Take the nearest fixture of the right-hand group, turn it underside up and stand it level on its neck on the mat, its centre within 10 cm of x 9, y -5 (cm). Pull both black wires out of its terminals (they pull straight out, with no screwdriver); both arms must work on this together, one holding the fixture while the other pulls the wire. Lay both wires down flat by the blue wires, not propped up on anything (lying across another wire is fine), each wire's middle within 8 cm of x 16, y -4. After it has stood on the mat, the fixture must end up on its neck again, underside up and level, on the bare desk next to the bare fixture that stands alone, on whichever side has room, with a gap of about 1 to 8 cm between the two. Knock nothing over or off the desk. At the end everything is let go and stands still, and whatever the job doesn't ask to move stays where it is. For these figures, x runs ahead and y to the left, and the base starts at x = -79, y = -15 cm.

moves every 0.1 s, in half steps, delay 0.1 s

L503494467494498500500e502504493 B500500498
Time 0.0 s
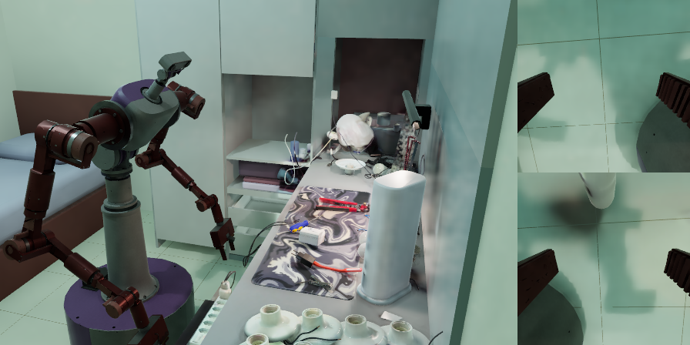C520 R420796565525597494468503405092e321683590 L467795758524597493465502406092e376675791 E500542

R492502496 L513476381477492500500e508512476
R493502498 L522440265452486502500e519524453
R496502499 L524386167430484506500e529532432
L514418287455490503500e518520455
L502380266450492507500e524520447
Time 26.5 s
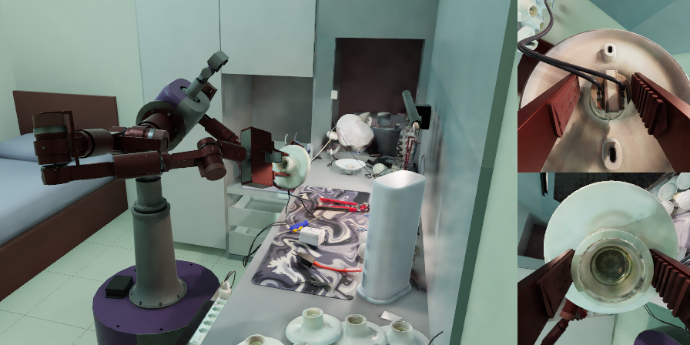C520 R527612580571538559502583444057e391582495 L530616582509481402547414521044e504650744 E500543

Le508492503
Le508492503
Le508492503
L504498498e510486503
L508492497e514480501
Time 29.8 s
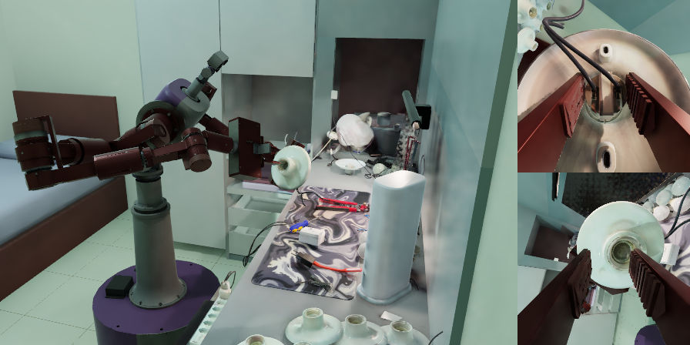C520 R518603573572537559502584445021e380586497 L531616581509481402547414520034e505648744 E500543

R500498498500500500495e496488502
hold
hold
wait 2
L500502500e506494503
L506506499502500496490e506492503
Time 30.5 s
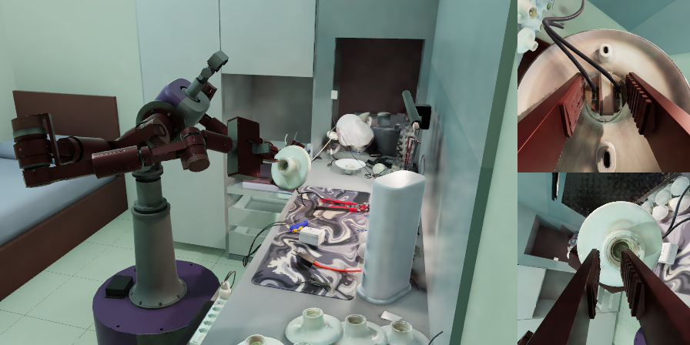C520 R518603573571537559502583445017e379585498 L531616581509481402546414520034e505648744 E500543

L512510501505498491490e506492503
L518512502508496481490e502498502
L524514504510494483490e502498500
L529520505514494475490e502500500
L533520507514494475490e502498500
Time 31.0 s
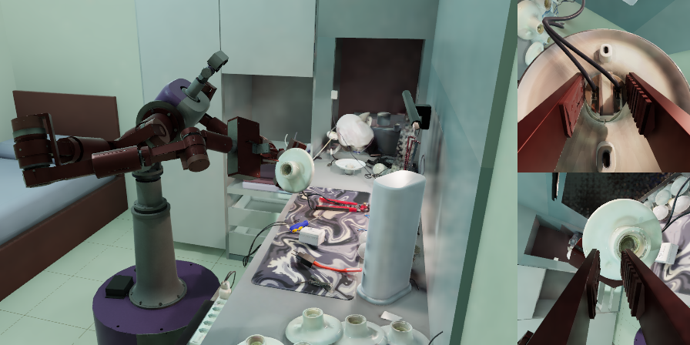C520 R518603573571537559502583445017e379585498 L535618582509487401535408515034e508645745 E500543

L541526508517494468490e496506496
L545530510520494462490e491510493
L552538515524494455490e491512491
L554536519524496457490e481528486
L552534521524498461490e468544479
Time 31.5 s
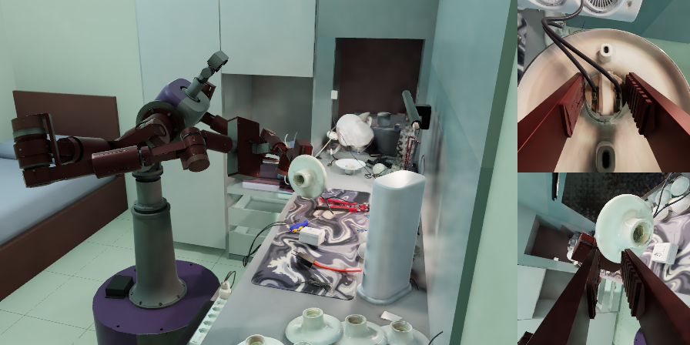C520 R518603573571537559502583445017e379585498 L546626585512501401505400499034e514636749 E500543

L555532525524498461490e455566470
L557534529524500459490e442590463
L555536533526504457490e433612456
L554538537528506459490e427632449
L554538541528506459490e418654444
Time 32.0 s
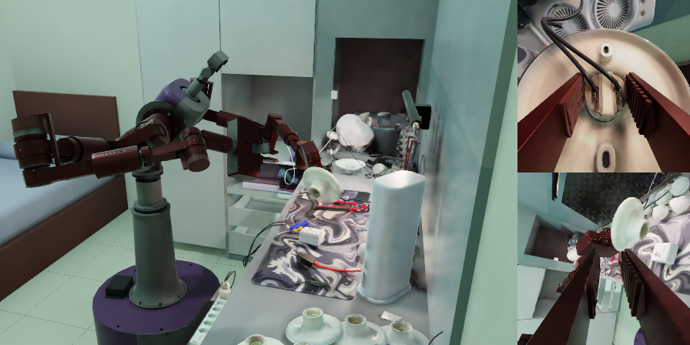C520 R518603573571537559502583445017e379585498 L560636592514520403468408477034e521620754 E500543

L552538543528510459490e414678438
L547538548528512459490e409696433
L543538550528514461490e407710431
L541538552527518463490e406720425
L537536553527520463490e408724421
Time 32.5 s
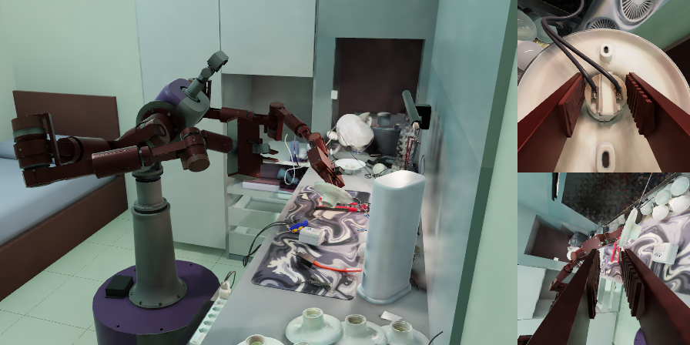C520 R518603573571537559502583445017e379585498 L571646605512540409433435463034e523615756 E500543

L532536555525522465490e412708418
L524536556523524470490e417692416
L522548562525524471490e430646424
L528568580529528471490e453588446
L520570580528530473490e477538474
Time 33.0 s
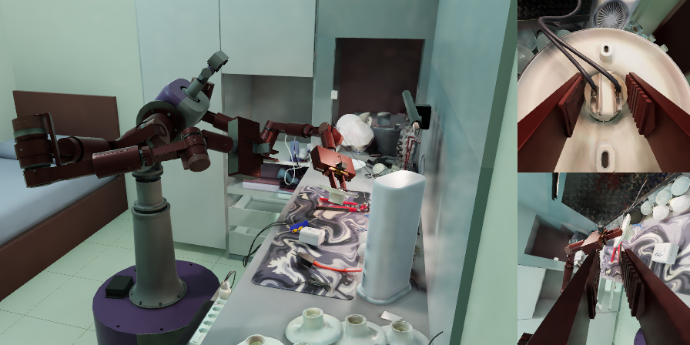C520 R518603573571537559502583445017e379585498 L578653619507555417410467470034e517632751 E500543

L508540560520528480490e498504498
L503522550516530480490e504492504
L501516548512530481490e505494506
L497516547510528483490e503496508
L496514545509528487490e503496506
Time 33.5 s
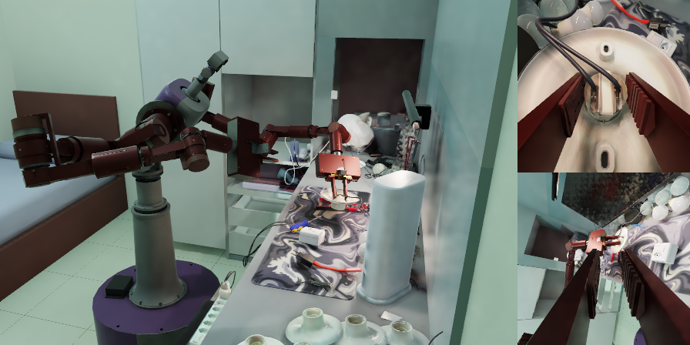C520 R518603573571537559502583445017e379585498 L578662634497567426401487492034e516635749 E500543

L496512541507526487490e502494504
L493508535505524489490e503498506
L493508531505522491490e502496504
L493506527503520492490e502498504
L494502523501516494490e500500504
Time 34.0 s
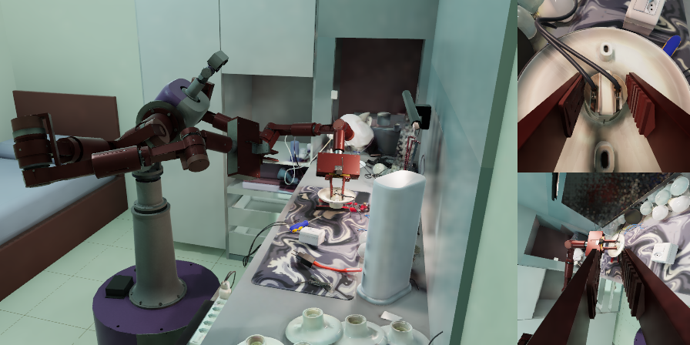C520 R518603573571537559502583445017e379585498 L577665644489572432401497513034e517633749 E500543

L496502519502512496490e500500504
L495500511500510496490e500500502
L497500506500506498490e500502502
Le500500502
hold
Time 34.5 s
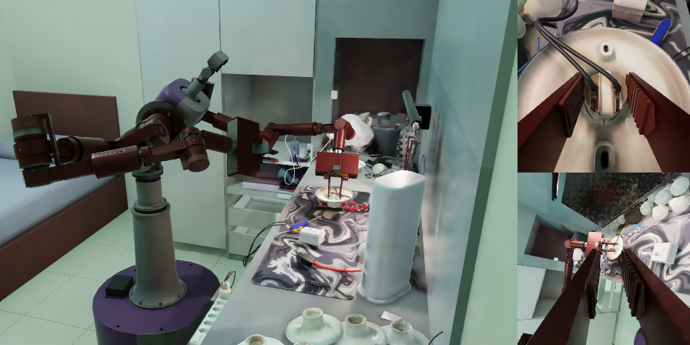C520 R518603573571537559502583445017e379585498 L576666647486574434402499520034e517633749 E500543

hold
hold
hold
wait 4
L502512500
L502522498
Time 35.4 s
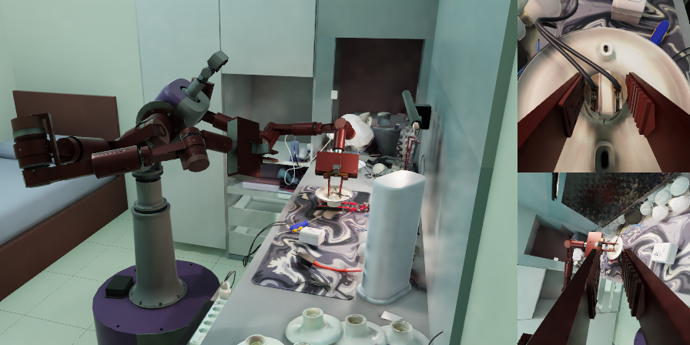C520 R518603573571537559502583445017e379585498 L576666647486573433402499520034e517633749 E500543

L502526500498500500490
L502524500
L502526500
L502526500498500500490
L500522500e501504512
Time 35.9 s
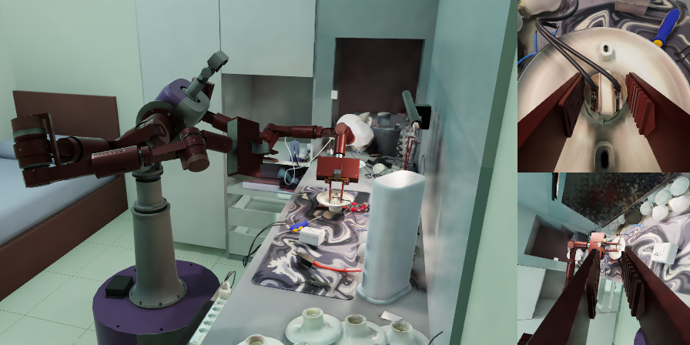C520 R518603573571537559502583445017e379585498 L578671647487573433402500520034e516634750 E500543

L498520500e503500514
L500518502
L500516502
L500514500
L500514500
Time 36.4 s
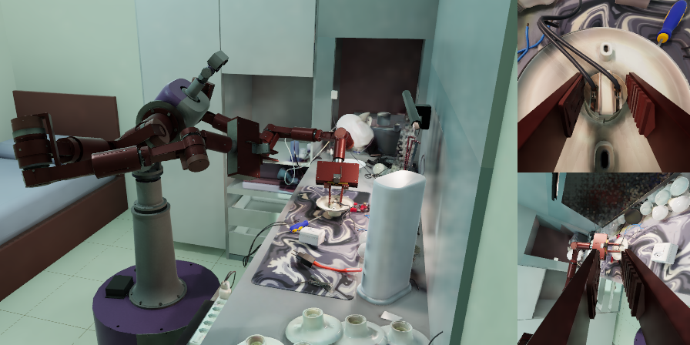C520 R518603573571537559502583445017e378585498 L577675646486572432402500520034e516635751 E500543

L500514500
L500514500
L498508500500500500514
L498504500
L500504500
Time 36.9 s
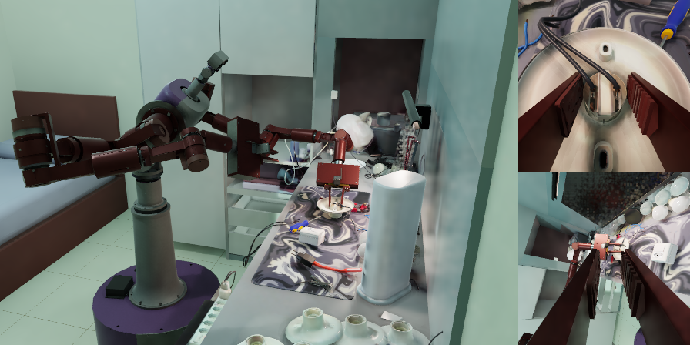C520 R518603573571537559502583445017e378585498 L578676646487571431402501520049e516636751 E500543

L500504500500500502489
L500502500500500500489
L500502502500500500495
hold
hold
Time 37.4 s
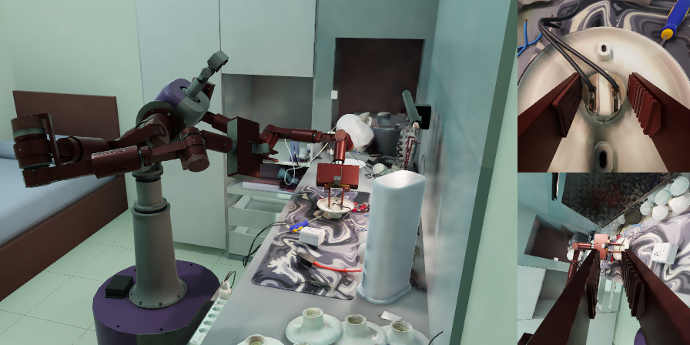C520 R518603573571537559502583445017e378585498 L578677646486571431402500520039e516636751 E500543

hold
L500500504
L501498508
L503498510e506494518
L503492512e508492519
L504490518
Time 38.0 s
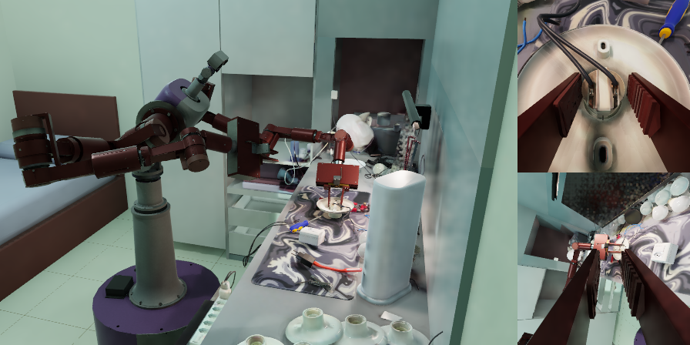C520 R518603573571537559502583445017e378585498 L578677648486571431402500520038e516635753 E500543

L503484514500500500505
L501482508500500500505
L500490504
hold
hold
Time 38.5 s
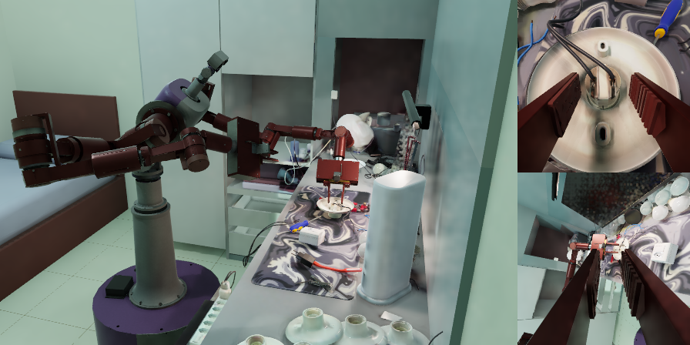C520 R518603573571537559502583445017e379585498 L578674650486572432402500521043e517635755 E500543

hold
R502502496498500500500e500496500
R505500489492500499500e502488502
R510500479485498495500e502478504
R515500468479498494500e504466504
R518498460473498495500e509454505
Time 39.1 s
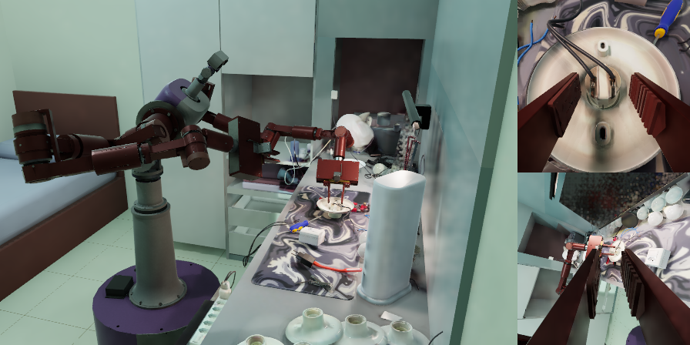C520 R519603570572540557505579439017e379581498 L578674650486572432402500521043e517635755 E500543

R524494455465496493500e517444506
R531494453459492494500e525436508
R537492452455490494500e535430511
R542492456451486493500e545426512
R549490463449480493500e558424514
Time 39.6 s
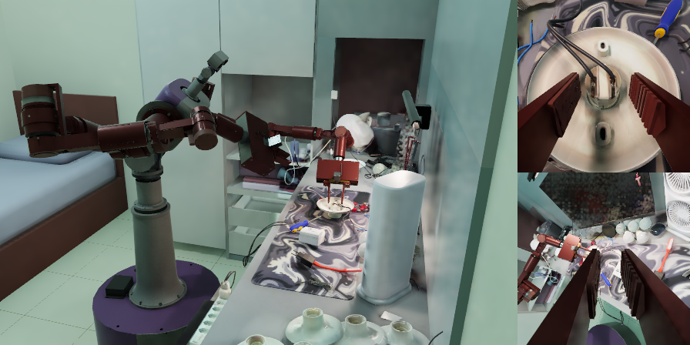C520 R527601558572553545515552416017e386566500 L578674650486572432402500521043e517635755 E500543

R558490472447476495500e574424517
R567494483447472497500e590428517
R576500498447468497500e605434520
R584506514450464499500e617444522
R589514529452458499500e629458525
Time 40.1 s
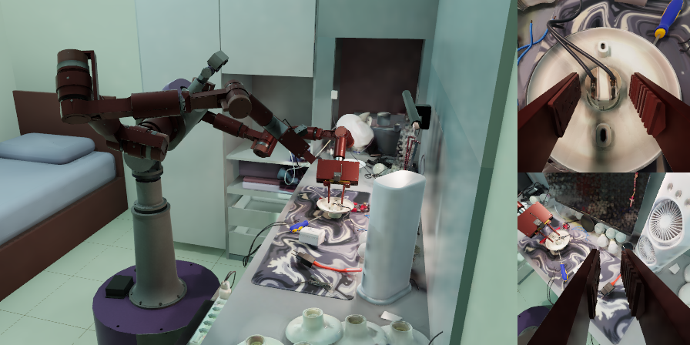C520 R544598552565569532540505408017e407548505 L578674649486572432402500521043e517635755 E500542

R593526545456456501500e640474528
R595540561460454502500e646492529
R594554573466450501500e650512533
R589568583472450503500e648530535
R584582592478452504500e645548539
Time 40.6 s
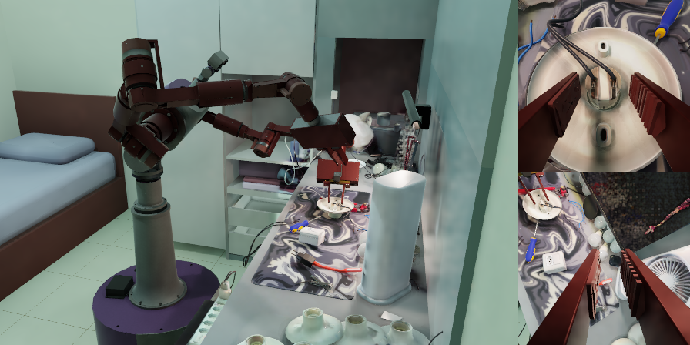C520 R568606566553580530574474438017e443545513 L578674649486572432402500521043e517635755 E500542

R574594595482454504500e637564540
R562602596488456505500e627580541
R552608595495458507500e615590544
R542614592499460506500e601598546
R529616588501464506500e585602544
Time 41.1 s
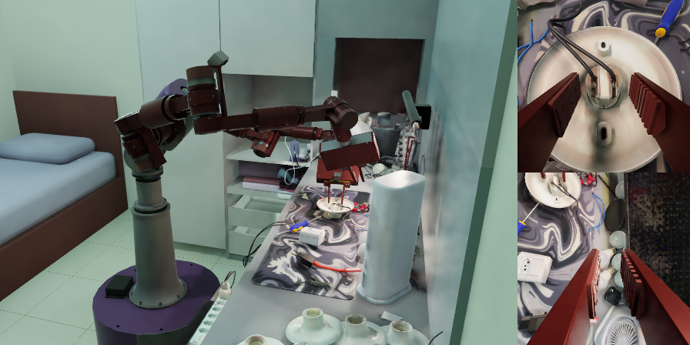C520 R586630590536585538593471478017e475563523 L578674650486572432402500521043e517635755 E500542

R516614579505470508500e571602543
R507610572507474507500e557598543
R502602564507476507500e544592540
R495592555507480507500e534584537
R492580545507486507500e523572530
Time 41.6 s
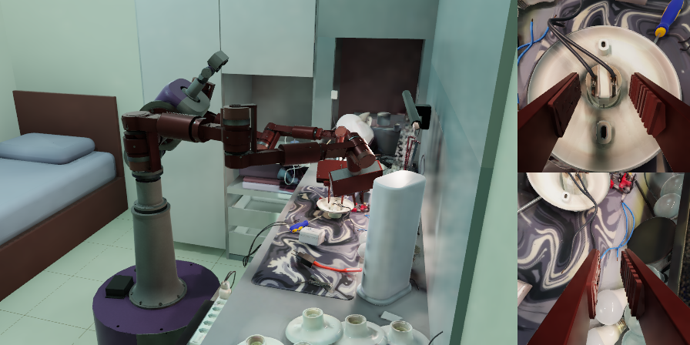C520 R589660611518585550597477504017e492589534 L578674650486572432402500520043e517635755 E500542

R491564533507488505500e516558522
R492546525504492504500e510542517
R495528515e505524510
R499510506e502508504
hold
